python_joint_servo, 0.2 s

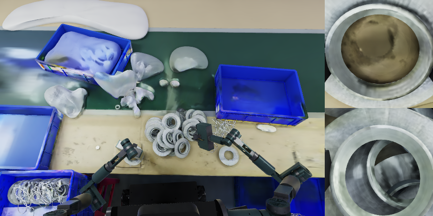R joints -66 47 48 -111 48 57 -60, 478 -204 61, 46 46 -76, 82 11 57, 71. L joints -102 -92 143 -111 -9 118 -30, 362 183 36, 1 0 -100, -45 -89 0, 71. Camera 77 13 1282, 43 -2 -90, -5 -100 0
right.servo_j([-1.145, 0.820, 0.833, -1.929, 0.838, 0.989, -1.051])
right.gripper.move(0.071)
left.servo_j([-1.772, -1.599, 2.499, -1.931, -0.163, 2.064, -0.528])
left.gripper.move(0.071)

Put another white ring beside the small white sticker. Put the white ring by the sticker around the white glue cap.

right.servo_j([-1.100, 0.776, 0.863, -1.988, 0.916, 1.060, -1.024])
right.gripper.move(0.066)
left.servo_j([-1.793, -1.616, 2.479, -1.961, -0.170, 2.122, -0.550])
left.gripper.move(0.067)
